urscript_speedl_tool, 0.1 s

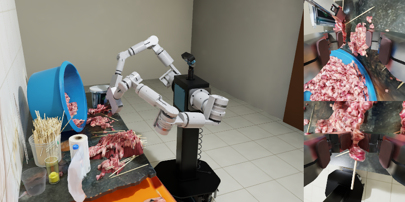R -351 789 1983, -27 88 -39, -39 27 88, 17. L -319 731 1811, -34 61 72, 35 79 -50, 66. Base. Head 0 30. Camera 1640, 0 34 94, 100 0 0

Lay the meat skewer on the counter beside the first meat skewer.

speedl(in_tool([-0.005, 0.047, 0.007, -0.16, 0.06, -0.01]), a=5) # right
rq_move(215) # right
speedl(in_tool([0.000, 0.000, 0.000, 0.00, 0.00, 0.00]), a=5) # left
rq_move(92) # left
set_base([0.000, 0.000, 0.00])
set_head([0.00, 0.00])
